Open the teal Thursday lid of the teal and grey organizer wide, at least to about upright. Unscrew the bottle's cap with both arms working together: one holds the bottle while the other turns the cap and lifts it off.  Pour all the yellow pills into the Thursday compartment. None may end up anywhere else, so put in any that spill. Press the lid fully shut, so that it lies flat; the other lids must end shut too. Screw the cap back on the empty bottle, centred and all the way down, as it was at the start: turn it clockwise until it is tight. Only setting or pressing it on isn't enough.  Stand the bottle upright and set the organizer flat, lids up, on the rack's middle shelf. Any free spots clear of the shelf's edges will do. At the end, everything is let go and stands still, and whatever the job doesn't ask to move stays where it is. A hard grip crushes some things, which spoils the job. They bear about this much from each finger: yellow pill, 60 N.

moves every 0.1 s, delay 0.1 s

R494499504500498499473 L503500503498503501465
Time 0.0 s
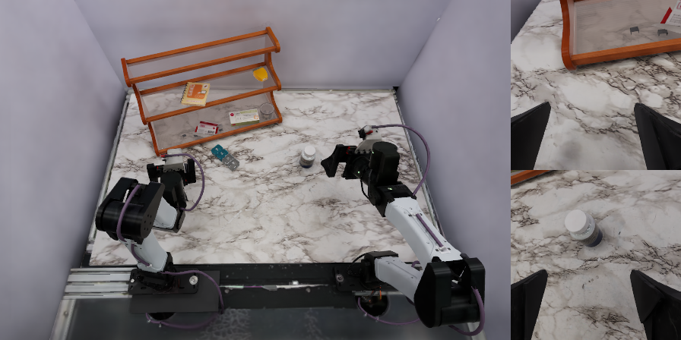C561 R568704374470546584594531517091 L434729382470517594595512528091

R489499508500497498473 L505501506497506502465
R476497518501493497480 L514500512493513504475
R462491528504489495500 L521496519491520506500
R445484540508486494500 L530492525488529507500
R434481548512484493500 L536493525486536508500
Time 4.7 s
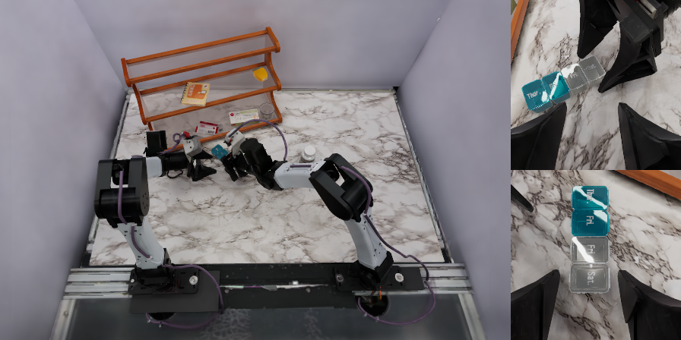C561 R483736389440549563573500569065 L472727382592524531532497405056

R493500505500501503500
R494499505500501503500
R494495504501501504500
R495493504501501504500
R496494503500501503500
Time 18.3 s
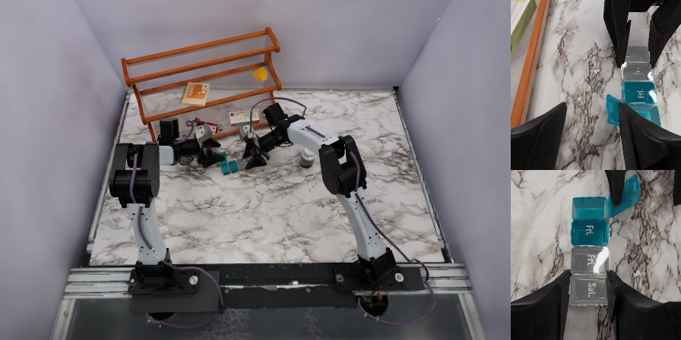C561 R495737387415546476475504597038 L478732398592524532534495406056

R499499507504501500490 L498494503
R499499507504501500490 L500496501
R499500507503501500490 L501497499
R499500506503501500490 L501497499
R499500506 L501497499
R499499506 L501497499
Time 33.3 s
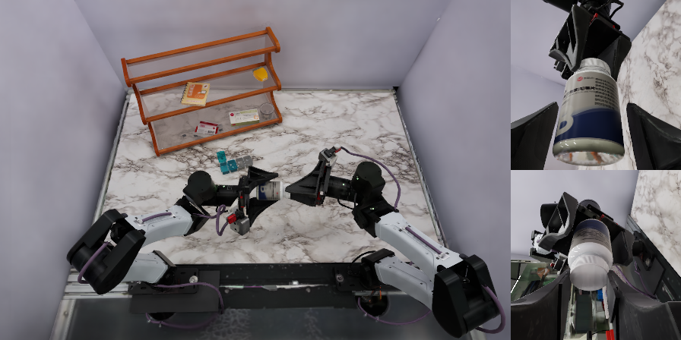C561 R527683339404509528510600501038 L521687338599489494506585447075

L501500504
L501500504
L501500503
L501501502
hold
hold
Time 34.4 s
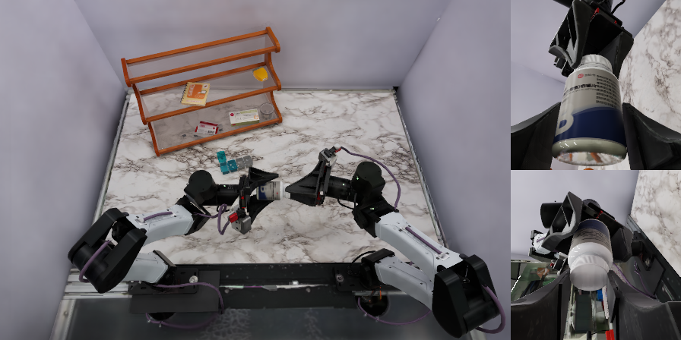C561 R527683339404509528510600501038 L522687339599489496507585447056

L500499499500500500486
L500499499500500500486
L500499499500500500486
hold
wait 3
R500500500505499500490
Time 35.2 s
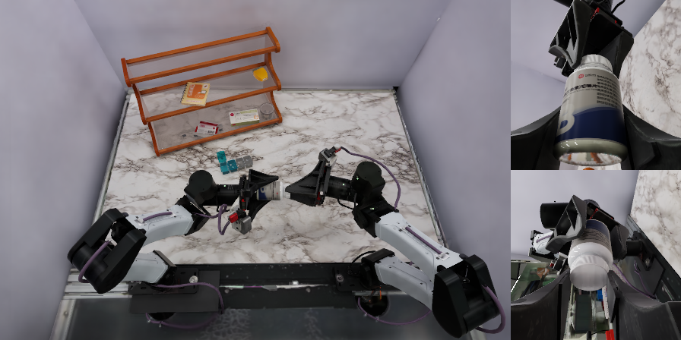C561 R527683339404509528510599501038 L522687339599489496507585447049

R501500500511499500490
R501499501523498499490
R501499501533498499490
R501500501542498498490
R502501501546498498490
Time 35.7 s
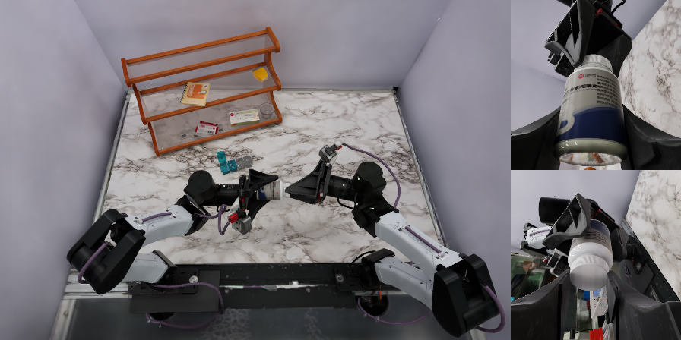C561 R527682339404505527511598518038 L522686339599489497508585448049

R502502500549497498490 L500503499
R502503499551497498490 L500504499
R502503499551497498490 L500504499
R503504498551498498490 L500504499
R503504498551498498490 L500504498
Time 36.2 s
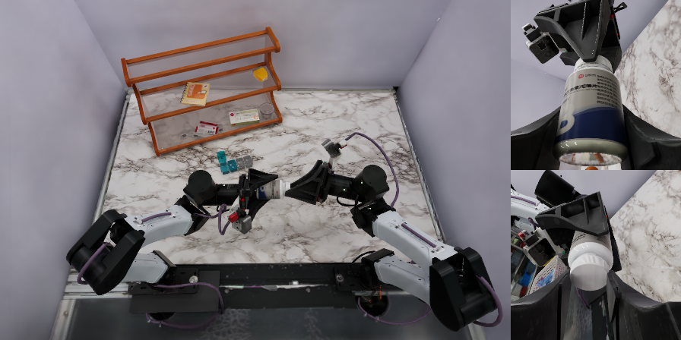C561 R527680338403494522511573567038 L522686340599489497508585448049

R503504498550498498490 L500504498
R503505498549498497490 L500504498
R503505498547498498490 L500504498
R503506498538499498490 L500505498
R503506499530499499490 L500505499
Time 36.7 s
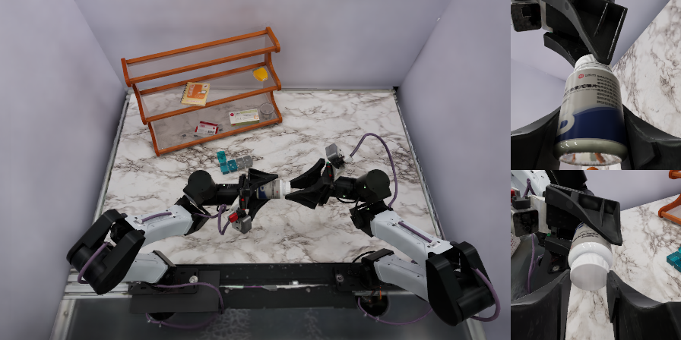C561 R527680336402486512508526596038 L522685340599488497509585448049

R505506499519500499490 L500505499
R508506500511501500490 L500505499
R513506499506501500490 L500505499
R518505500503502500490 L500504500
R523504500 L500504501
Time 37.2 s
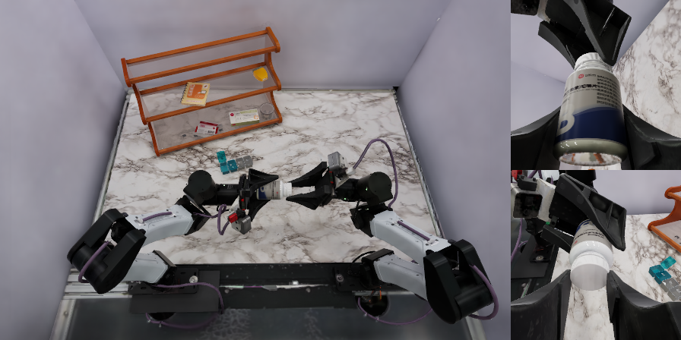C561 R528680335401485507506506600038 L522686339599488496508585448049

R525503499 L499503500
R523507496
R519513492494498498490 L498495501502499498490
R514514492493497498490 L499493502503499498490
R510515493492498498490 L499492502503499498490
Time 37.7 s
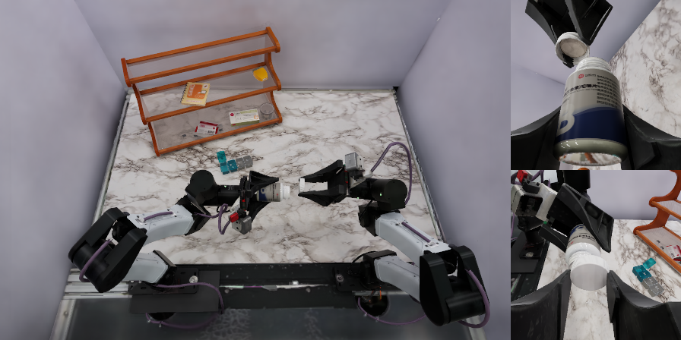C561 R536677336402482509510497599038 L522689339599491495505583445049

R506516494491498498490 L499492502503499498490
R504516494490499498490 L499492501503499498490
R504516496490500498490 L499493501503499498490
R503516498490500498490 L499493500503499498490
R503517498489500499490 L499493500503499498490
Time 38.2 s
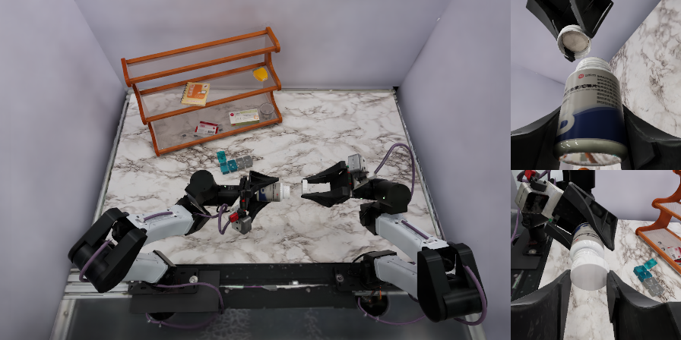C561 R537677335402483507507496600038 L522688339599491495505584445049

R503515499490500499490 L500495500
R502510500493500499490 L500498501
R501503500 L500500502
L500501502
L500502502
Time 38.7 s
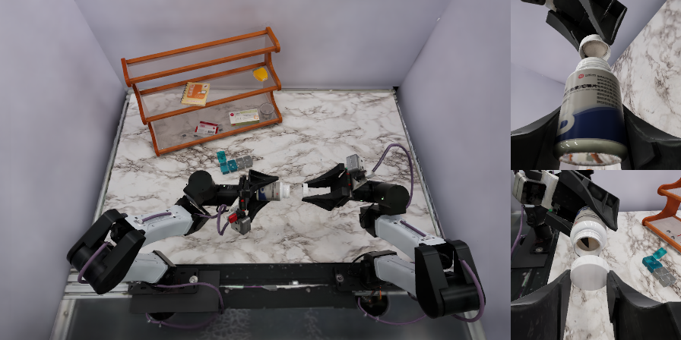C561 R538681334402485508508505600038 L522686339599489495507585447049

L500502501
L500502501
L500502501
L500502500
L500502500
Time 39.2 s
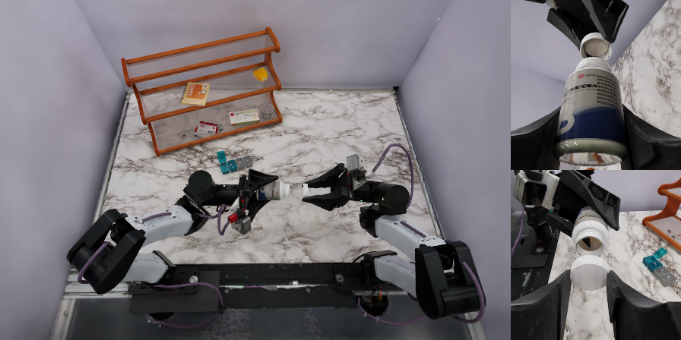C561 R538681334402485508508505600038 L522686339599489496507585448049

L500502500
L500502500
R496502507498502501490 L499504501498499501490
R493505513494503501490 L497505502496497501490
R485519529486507501490 L493509505492492500490
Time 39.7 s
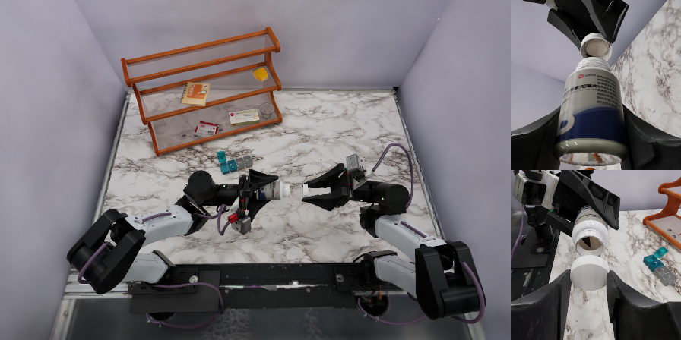C561 R538681334401485509508507599038 L522687339599489496507585448049

R478530544480511500490 L490512508489488500490
R472546554476515496490 L484514512484482498490
R471556559475518492490 L481513515482478496490
R474561551479519488490 L476515519478472493490
R478563543483517485490 L474516522476468491490
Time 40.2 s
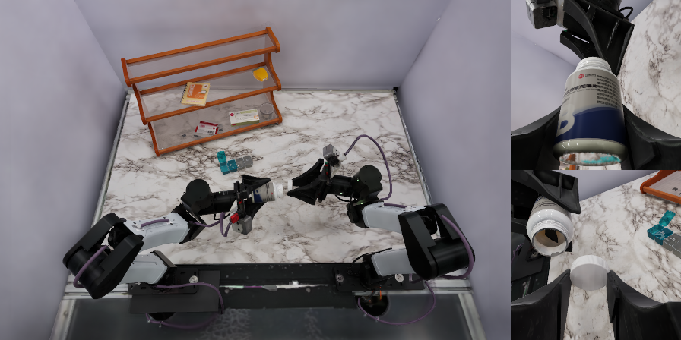C561 R529699347402496521518537591038 L517695342599492515516576437049

R485551531490514486490 L472516525475466488490
R490538524495510489490 L470514528476464486490
R494517517501507493490 L470512529477463483490
R495503514504504497490 L470512529478462480490
R495495511506502499490 L471514529478462478490
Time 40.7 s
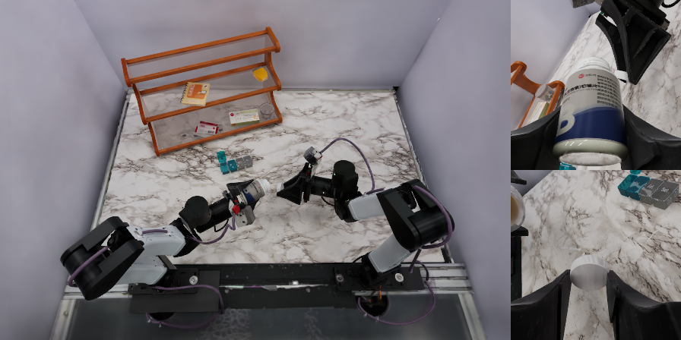C561 R525718355407517533537549579038 L508705348584495554547555431049

R495492509506500501490 L470512530480461476490
R494491507506499501490 L471508530482461473490
R494490507506499501490 L471506529484461471490
R495491506506499501490 L473506529486461470490
R497495503504499501490 L476504530488460468490
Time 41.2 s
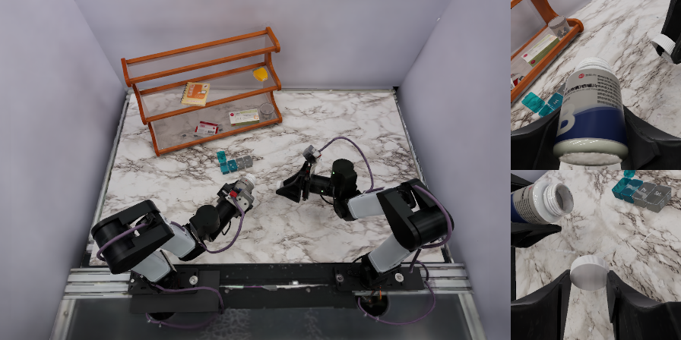C561 R524717357408517534538547580038 L498717356552502586582528450049

R499498501 L479503531491460466490
R499498501 L480504531493460465490
R499497501 L480509531494461466490
R499496501 L481513530495462466490
R499498501 L483516527497465469490
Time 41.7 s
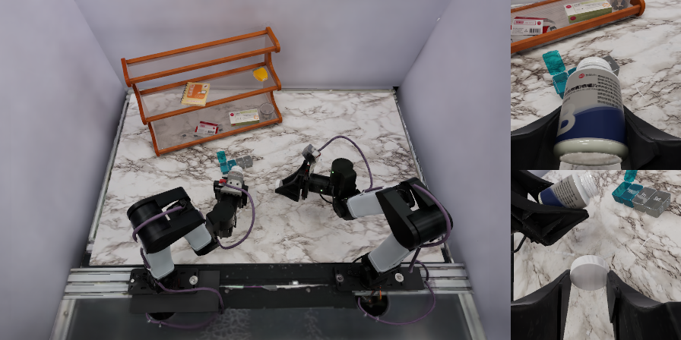C561 R524717357407516534538546581038 L490723366509505599600496491049

R500498500 L481521525497467473490
R500499500 L481522520498471478490
L483520518499475482490
L487516513499481487490
L490513510499486491490
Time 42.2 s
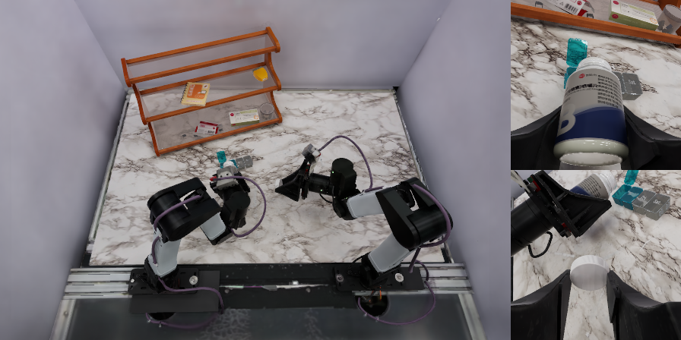C561 R524716358407515534537545581038 L485729374477509597592469525049

L493508506500491494490
L495506504500494497490
L497504504500496499490
L498502504500497499490
L499501504
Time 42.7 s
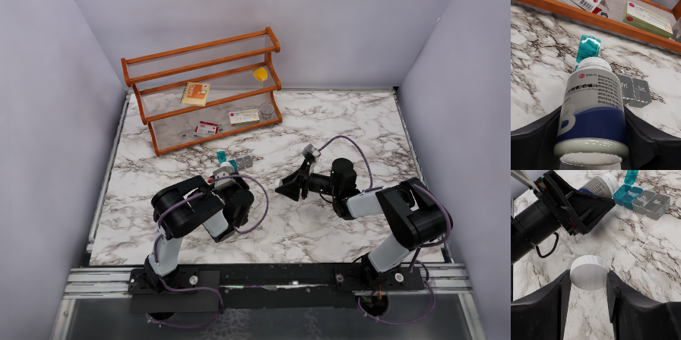C561 R524716358407515534537545581038 L484732375470511595588464532049

L499501504
L499501504
L499502502
L499502501
hold
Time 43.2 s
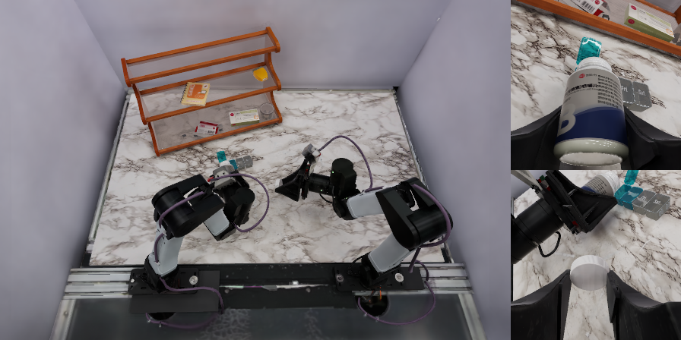C561 R524716358407515534537545581038 L483732376468511594586463534049

hold
hold
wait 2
L500500500499500500490
L500501500
L500502500497500500490
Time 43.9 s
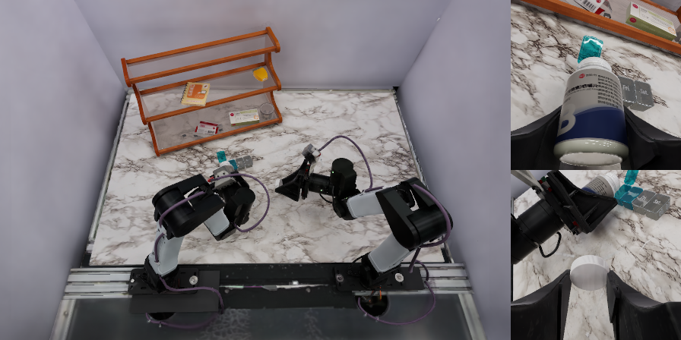C561 R524716358407515534537545581038 L483732376468511594587464534049

L500502500497500500490
L500501500496500499490
L501498500495500498490
L502496500495500496490
L503495500495500496490
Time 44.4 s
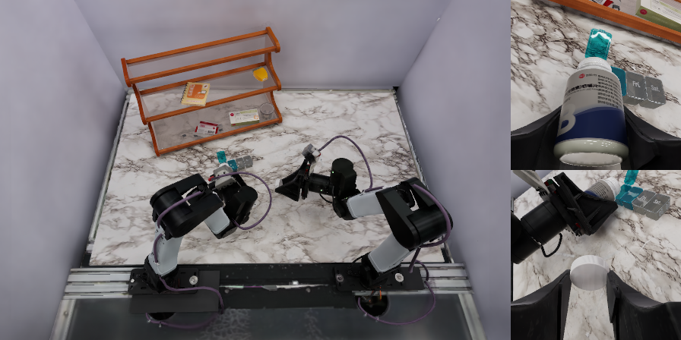C561 R524716358407515534537545581038 L482735376465516592586467538049

L503498499493501496490
L503501499492502497490
L503501498491502496490
L503501498491502496490
L503500498491502496490
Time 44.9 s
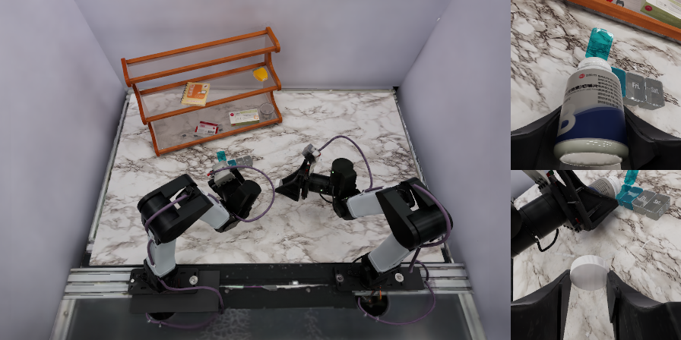C561 R524716358407515534537545581038 L482734376465523591585467542049

L503500498490502495490
L502500497490502495490
L503499497489502495490
L503498497489502495490
L503497497488502495490
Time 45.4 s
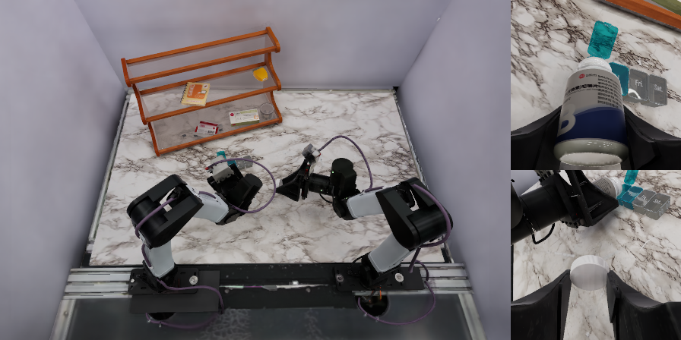C561 R524716357407515534537545581038 L482735376465534587583469545049

L502496497488502494490
L502496497488502494490
L502496497488502494490
L503496497488502494490
L503495497488503494490
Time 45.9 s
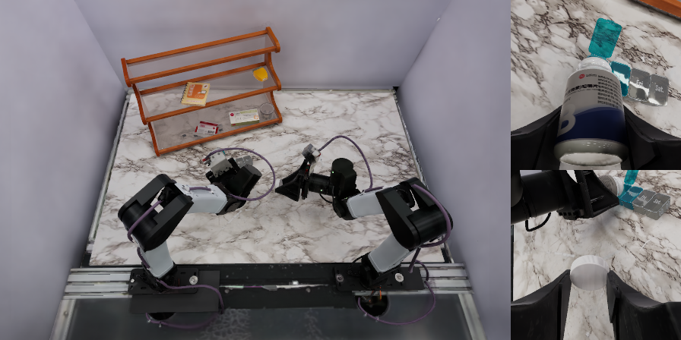C561 R524716357407515534537545581038 L482734377467547582582471550049

L503495496488502495490
L503495496488502495490
L503495496488502495490
L502495496488502494490
L502495496487502494490
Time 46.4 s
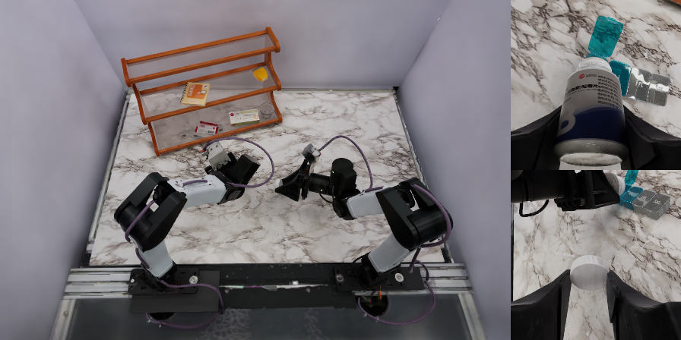C561 R524716357407515534537545581038 L482734378469559575580474553049

L503495496486502494490
L503495495485503494490
L503496495484503493490
L502499494483503494490
L502500493481503494490
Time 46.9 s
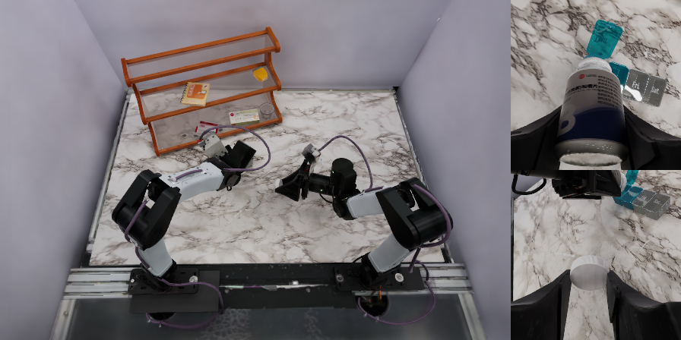C561 R524716357407515534537545581038 L482731379473571565579477557049

L503502493480503494490
L502505492479503494490
L502505490479504494490
L502505490478504494490
L503503490478504494490
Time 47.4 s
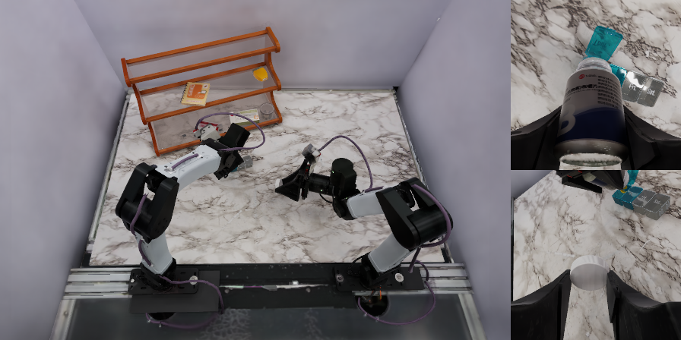C561 R524716357407515534537545581038 L481730381479584551576481562049

L503503491478505494490
L502503490478506495490
L501503489479511497490
L501502489480516499490
L500502488483525503490
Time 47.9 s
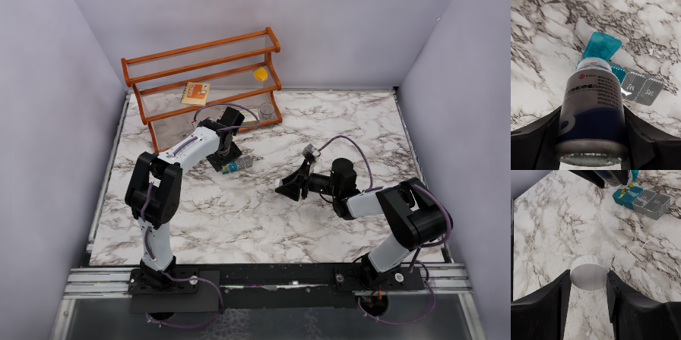C561 R524716357407515534537545581038 L481729384485593533577490564049

L499501488485532506490
L498501487488541509490
L498501488490547511490
L497501490491551513490
L498500491491553513490
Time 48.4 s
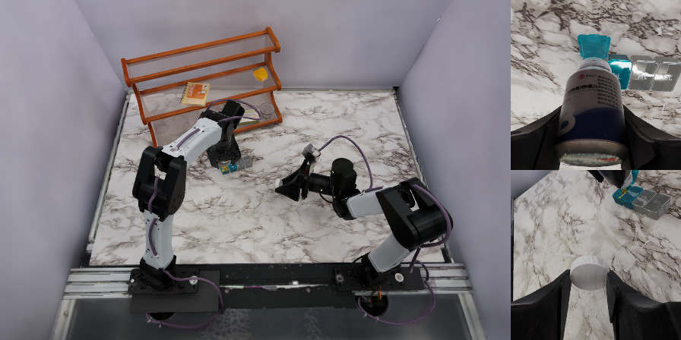C561 R524716357407515534537545581038 L480729383487596526594504533049

L498500494492554513490
L498499494492555514490
L498499495492555514490
L498498497493555514490
L498498499493555514490
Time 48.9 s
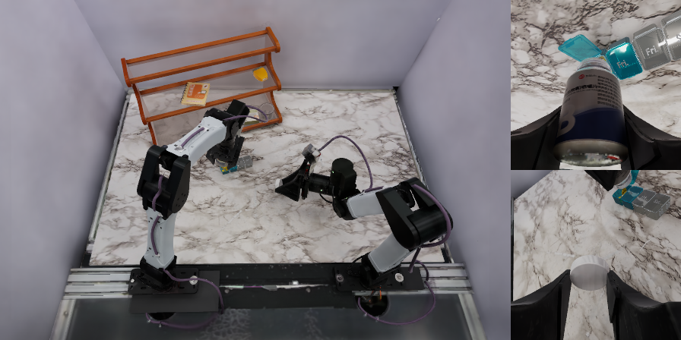C561 R524716357407515534537545581038 L478729383488596527595519475049

L498498500494555515490
L498498501494555515490
L499498502494555515490
L499499502494554515490
L499500502494554515490
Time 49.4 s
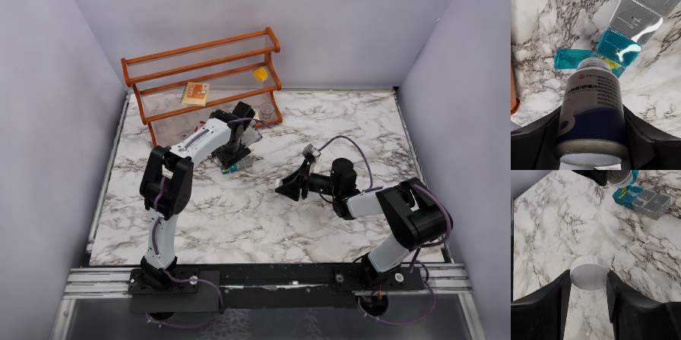C561 R524716357407515534537545581038 L477727384490596528560528425049

L500501501494554516490
L501501501495555515490
L504498502496555514490
L505495504497555513490
L507490505498555512490
